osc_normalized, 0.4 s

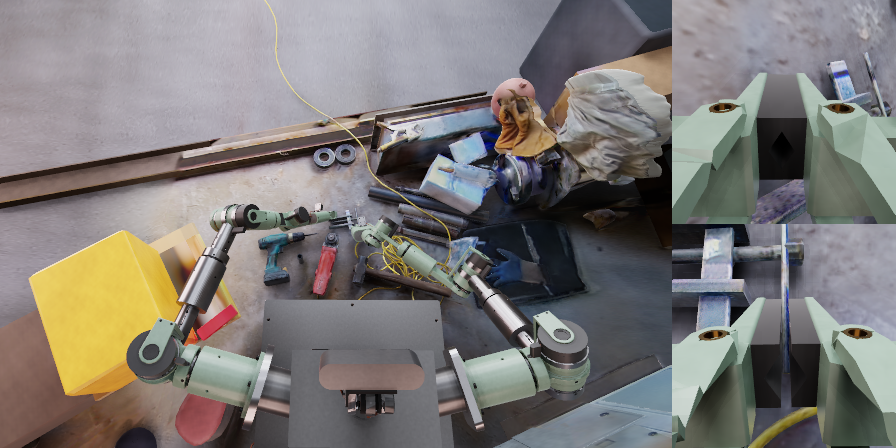R 559 -48 33, 49 8 -87, 16 -99 1, 3. L 615 64 30, 42 -51 -75, -9 -84 53, 0. Camera 2 56 1491, 36 0 -93, 1 -100 1

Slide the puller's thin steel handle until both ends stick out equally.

[0.024, 0.004, 0.002, 0.000, 0.000, 0.000, 1.00, 0.000, 0.000, 0.000, 0.000, 0.000, 0.000, 1.00]
